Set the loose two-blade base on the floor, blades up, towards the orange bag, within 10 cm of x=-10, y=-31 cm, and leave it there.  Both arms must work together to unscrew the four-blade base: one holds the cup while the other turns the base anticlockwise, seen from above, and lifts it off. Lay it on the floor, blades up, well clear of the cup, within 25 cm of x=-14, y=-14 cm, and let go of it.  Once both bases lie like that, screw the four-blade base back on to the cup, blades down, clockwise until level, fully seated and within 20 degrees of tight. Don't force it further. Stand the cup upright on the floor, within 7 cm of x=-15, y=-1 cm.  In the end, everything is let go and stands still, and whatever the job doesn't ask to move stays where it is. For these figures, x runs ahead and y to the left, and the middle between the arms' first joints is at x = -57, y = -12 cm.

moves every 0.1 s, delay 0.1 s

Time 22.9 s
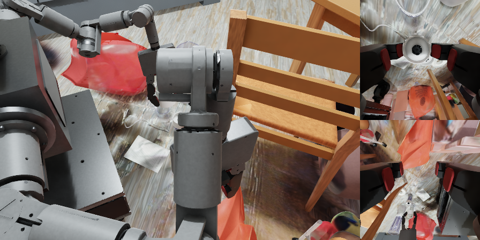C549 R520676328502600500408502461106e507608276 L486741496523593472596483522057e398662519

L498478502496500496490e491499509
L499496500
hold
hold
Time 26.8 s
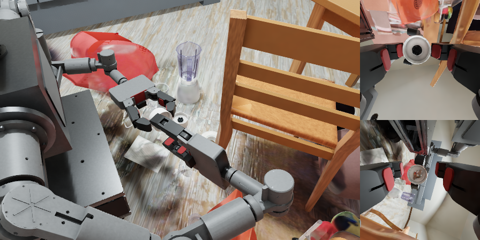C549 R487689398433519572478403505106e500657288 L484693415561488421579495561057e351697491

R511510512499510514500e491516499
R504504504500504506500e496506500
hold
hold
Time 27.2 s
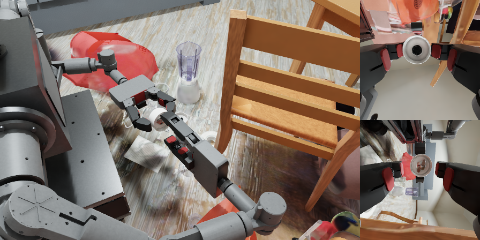C549 R491692403441509580496400508106e496663288 L484693415561488421579495561057e351697491

hold
hold
R497499505498500498500
R494498509496500497500
R496498506497500498500
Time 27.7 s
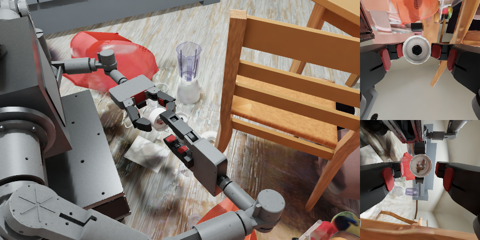C549 R489691404440511580494401509106e496663287 L484693415561488421579495561057e351697491

R497499505498501498500
R495499506497501498500
R495500507497501498500
R497500505
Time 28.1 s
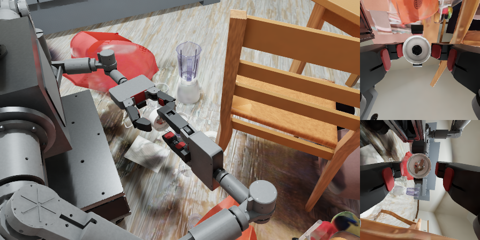C549 R488690407442516580491401513106e495664283 L484693415561488421579495561057e351697491

R497501504499500499500
R497501505
R496501505
R497501504
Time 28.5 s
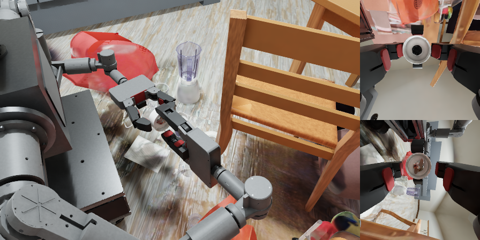C549 R486690409442517580490401514106e495664281 L484693415561488421579495561057e351697491

R497501504499500500500
R498501503
R498501503
R498501503
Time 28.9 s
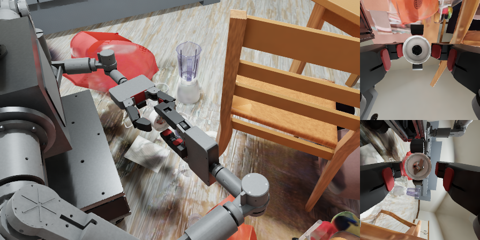C549 R485691410442518580490402515106e495664282 L484693415561488421579495561057e351697491

R498500503
R498501503
R498501502
R499501501
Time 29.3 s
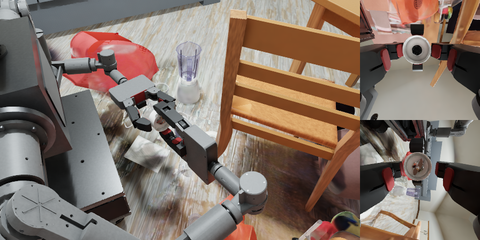C549 R484691412442518580490402514106e494665282 L484693415561488421579495561057e351697491

R499501502500500500460
R499501502500500500460
R499500502500500500460
R500500502500500500460 L501500500501500500460
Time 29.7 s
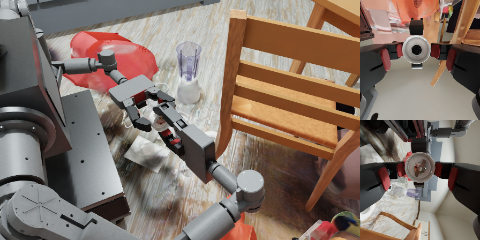C549 R483692413442518579490402515067e494665283 L484693415560487421579495561061e351697491

R500500501500500500460 L500500500501500500460
R499500501500500500460 L500501500500500500460
R499501501
R499501502
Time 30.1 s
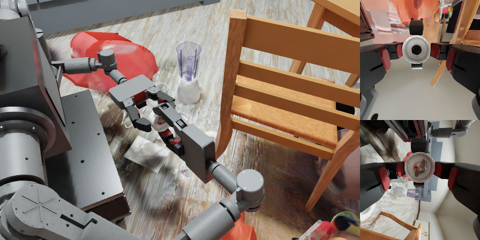C549 R483692413442518579490402515067e494665283 L484693415560488421579495561061e351697491

R499500502
R499500502
R499501502
hold
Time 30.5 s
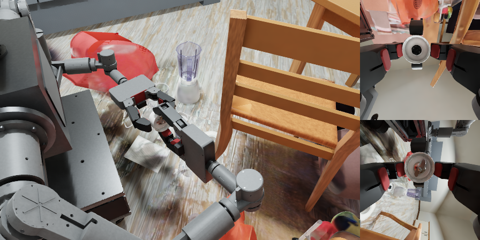C549 R483692413442519579489402515065e494665283 L484693415561488421579495562060e351697491

hold
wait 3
L498500501500500500540
L496501501500500500540
L494501501500500500540
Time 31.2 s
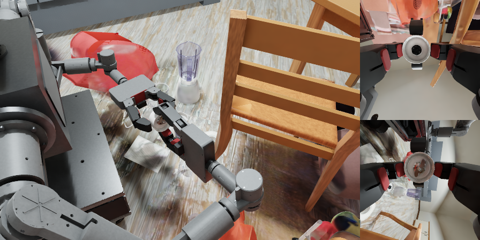C549 R483692414442519579489402515064e494666283 L484694415561488421579495562078e350697491

L493500502500500500512
L494501504500500500524
L495501505
L495501506
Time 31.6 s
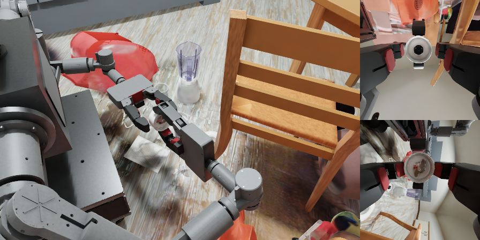C549 R482692414442518579490402515063e494666283 L482694417561488422579496562106e348697492

L494501507
L494501507
L495501507
L495501506
